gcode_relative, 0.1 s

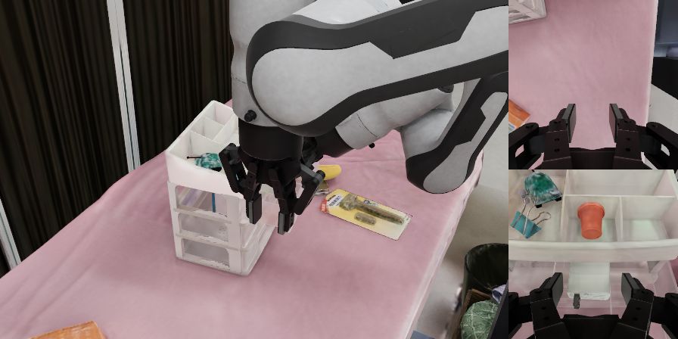R 497 -68 185, 72 11 -68, 17 -99 2, 58. L 375 208 312, 1 0 -100, -100 -1 -1, 34. Camera 114 689 760, 42 -71 -57, -87 -50 -1

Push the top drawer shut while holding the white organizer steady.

T1 G91 G1 X-3.1 Y0.3 Z5.0 A0.2 B0.4 C-0.1 S54.0
T2 G91 G1 X6.6 Y-5.5 Z-0.3 A0.0 B0.0 C0.2 S34.2
